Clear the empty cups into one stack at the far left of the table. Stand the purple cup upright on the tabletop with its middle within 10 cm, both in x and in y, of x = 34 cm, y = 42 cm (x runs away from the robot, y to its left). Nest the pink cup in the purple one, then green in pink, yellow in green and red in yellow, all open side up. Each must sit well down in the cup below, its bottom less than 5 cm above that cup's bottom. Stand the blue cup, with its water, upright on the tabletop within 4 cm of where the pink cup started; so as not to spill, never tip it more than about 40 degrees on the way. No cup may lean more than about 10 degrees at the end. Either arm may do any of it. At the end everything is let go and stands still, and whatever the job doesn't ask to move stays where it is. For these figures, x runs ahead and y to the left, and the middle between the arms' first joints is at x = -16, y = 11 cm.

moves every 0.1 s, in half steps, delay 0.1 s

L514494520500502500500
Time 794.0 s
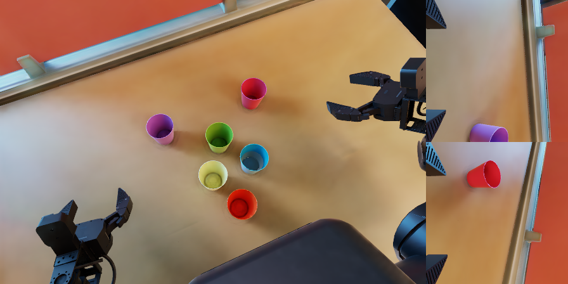C569 R584657348440558556567498574108e621639229 L431665278478561576596502527108e462647154

L529490541498506499500
L556478577501512498500
L571472602501514498500e470544641
L582468617501516498500e477534658
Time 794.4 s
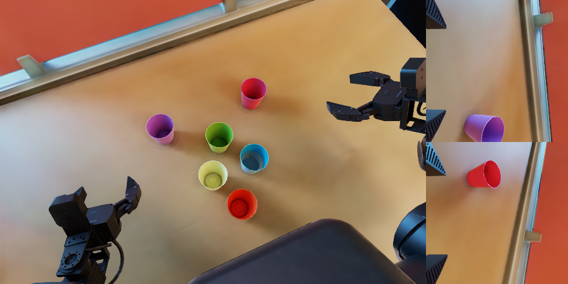C569 R584657348440558556567498574108e621639229 L438663288482563576598502522108e459652168

L575470618500514500500
L581480618499516497500
L574494616498516499500
L570512599498514499500
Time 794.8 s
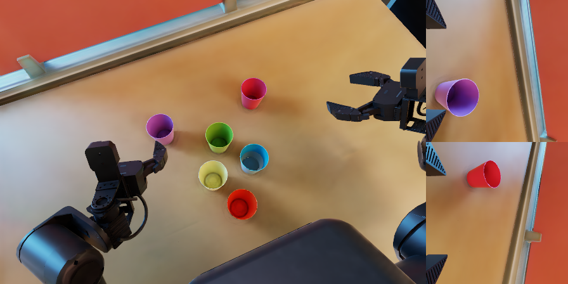C569 R584657348440558556567498574108e621639229 L454659312490563577599501512108e453655196

L561524581498512499500
L539534545498510499500e454484519
L519534518498506499500e443484493
L499528504
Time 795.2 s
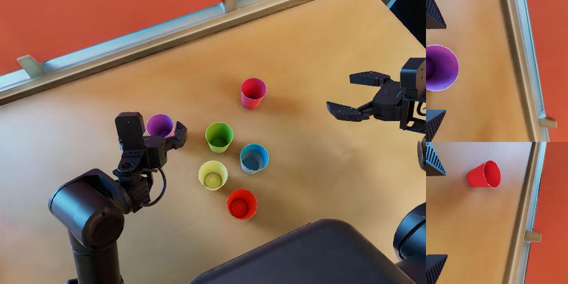C569 R584657348440558556567498574108e621639229 L465663326497564577600500504108e449653206

L502510501
hold
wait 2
L500516513
L499530525
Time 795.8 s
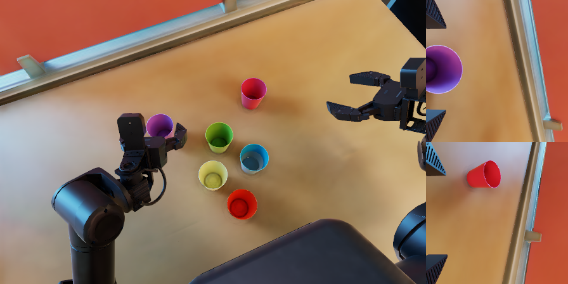C569 R584657348440558556567498574108e621639229 L465666326497564577600500504108e445652205

L500536517497500501460
L502530507499500502460e476492495
L501516503500502500460e479492494
L500508500498502499460
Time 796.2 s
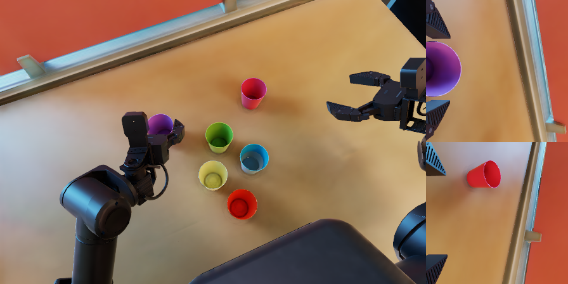C569 R584657348440558556567498574108e621639229 L465671330497564577600500504083e442651205

L500502500500500500460
L498502499500500500460
L501502498500500500460
hold
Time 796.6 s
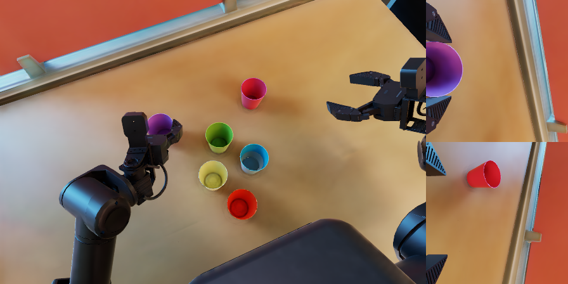C569 R584657348440558556567498574108e621639229 L464671330497564577600500504078e441650205

L493482495500498500490
L486462492500496500490
L445452477502492501490
L408456461502490501490
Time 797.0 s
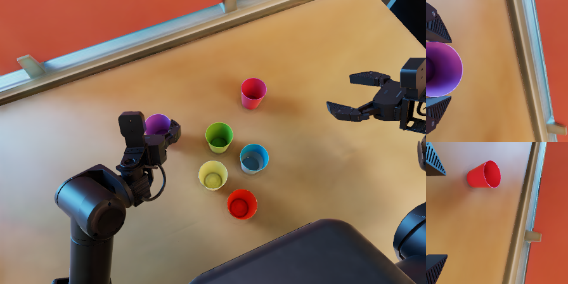C569 R584657348440558556567498574108e621639229 L462668328496565576600500505078e440650204

L380474450501486503490e438478444
L379486448502486501490e430470431
L377498445499488502490
L386502446500490500490
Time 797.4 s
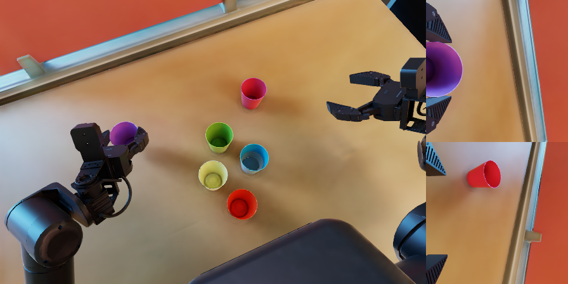C569 R584657348440558556567498574108e621639229 L440663318490565576599500513078e431646194

L394506452500490500490
L402512452499490502490
L419518461499490502490
L430522465499492502490
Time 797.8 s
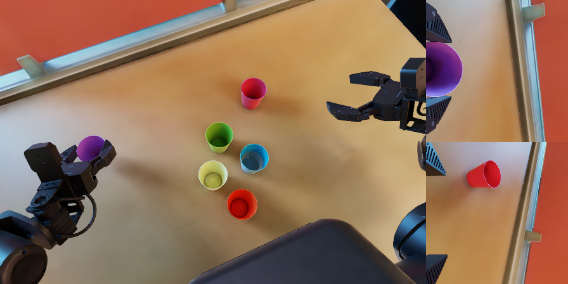C569 R584657348440558556567498574108e621639229 L419664308485564575598500519078e424640180

L450524473500494500490
L458526480
L479524488
L488520493500496500490
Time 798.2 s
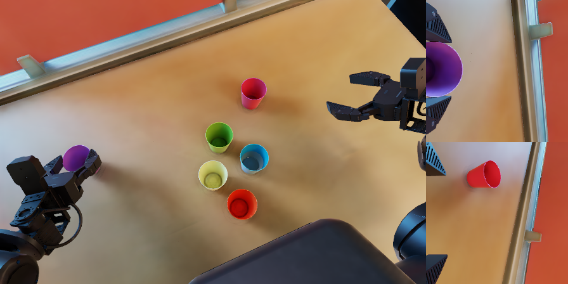C569 R584657348440558556567498574108e621639229 L410669303483564575597500523078e423637173

L496510499
L500504500
hold
hold
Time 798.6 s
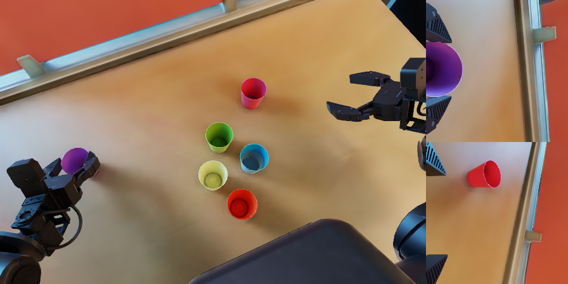C569 R584657348440558556567498574108e621639229 L409671303481564574597500524078e423637172

L500498500500500500531
L500496500500500500531
L511478504500504500528
L522460510500506500515
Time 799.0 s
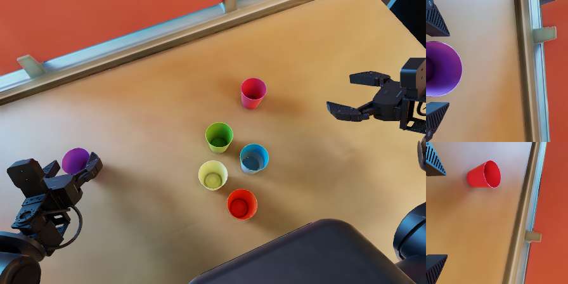C569 R584657348440558556567498574108e621639229 L409671303482565574597500524099e423638173

L557454530501510503500
L593458544501514503500
L623468553503518499500
L623472555503518499500
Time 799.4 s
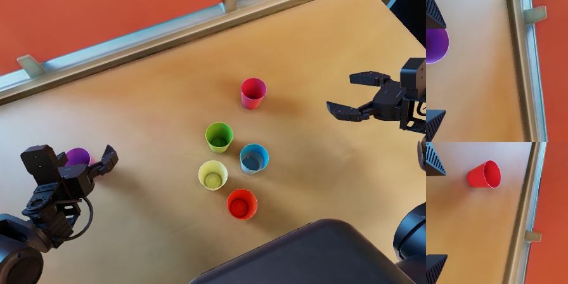C569 R584657348440558556567498574108e621639229 L423664309487565575599501517108e424640182

L625480554500520500500
L624482556502518501500
L625486554500518500500
L626490552500518500500e525504580
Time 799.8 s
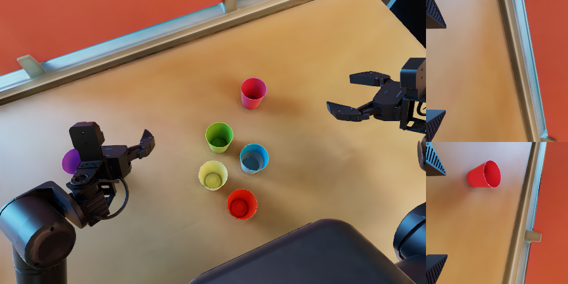C569 R584657348440558556567498574108e621639229 L448660320496565576600501505108e430645198

L623490555500518500500e522496577
L624496551500518500500
L626494552500518500500
L624496551500518500500
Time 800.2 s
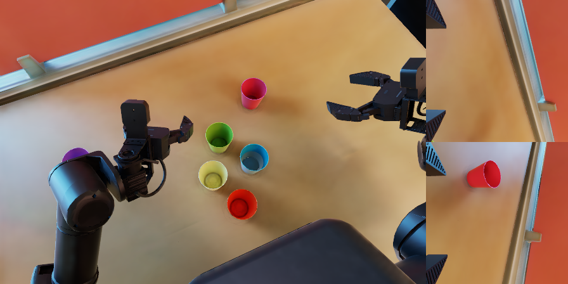C569 R584657348440558556567498574108e621639229 L474659331506564576600500492108e437645214

L622498550500518500500e526478574
L622502550500518500500e524472573
L620506552499516502500
L625506549499518502500
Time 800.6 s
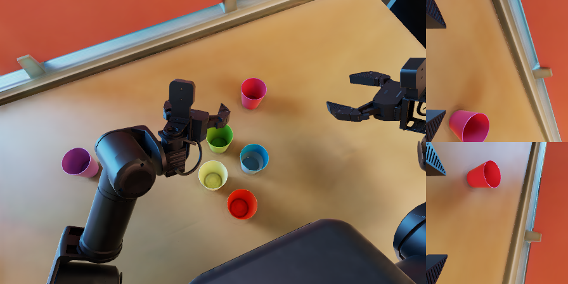C569 R584657348440558556567498574108e621639229 L499658341515564575598500481108e444642229

L621510548499518502500e540462569
L616514550499516502500e539456566
L597522543499514502500
L581526535499512502500
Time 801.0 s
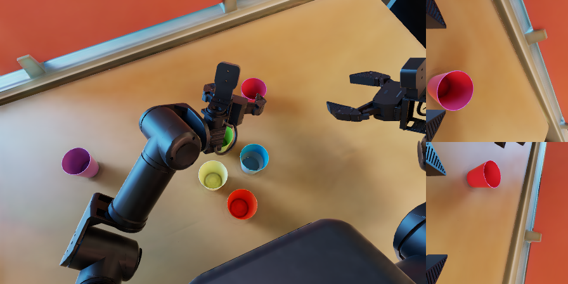C569 R584657348440558556567498574108e621639229 L524660352524564573595500469108e454635243

L545530521499508502500
L521528512
L507518505
L502506501
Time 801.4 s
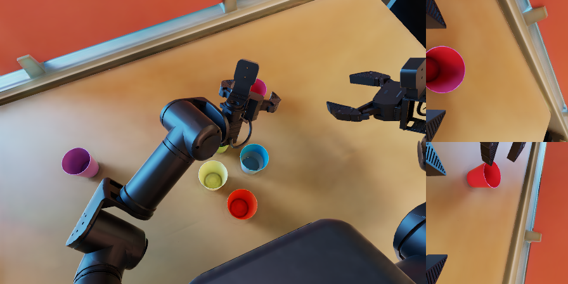C569 R584657348440558556567498574108e621639229 L533665356527564572593500464108e457630248

hold
hold
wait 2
L502510511
L507518522
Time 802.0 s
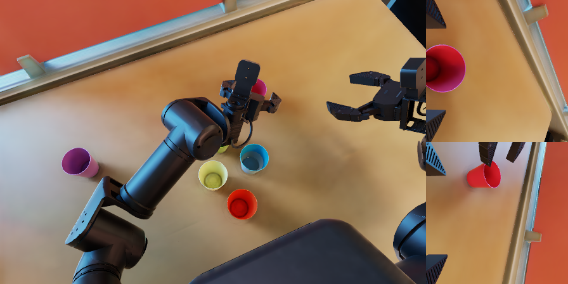C569 R584657348440558556567498574108e621639229 L534665356528564572593500464108e457629249

L503524525
L502526524
L499524515500500504460
L493520508500502504460
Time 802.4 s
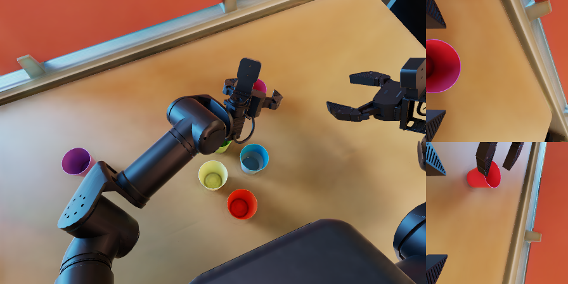C569 R584657348440558556567498574108e621639229 L536670360528564571593499464106e455622254

L497510501501502503460
L497504501500500500460
L500500500500500500460
L500500500500500500460
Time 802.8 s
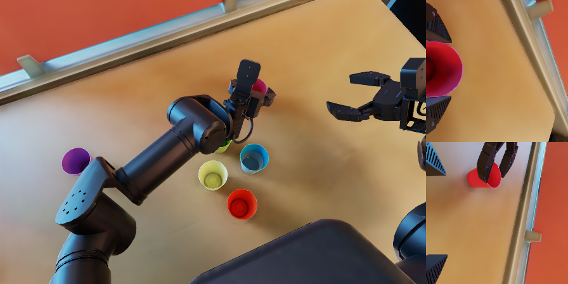C569 R584657348440558556567498574108e621639229 L535671361528564571593500464078e455620255

L491480495500496500460
L484458492500494500490
L449444476501492498490
L412442460501488498490
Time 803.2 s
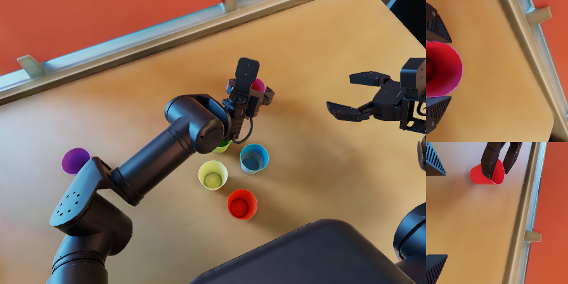C569 R584657348440558556567498574108e621639229 L532667359525565572594501467078e451620254

L390452452502484501490
L394458447503486499490
L393466445501486498490
L388468445501486498490
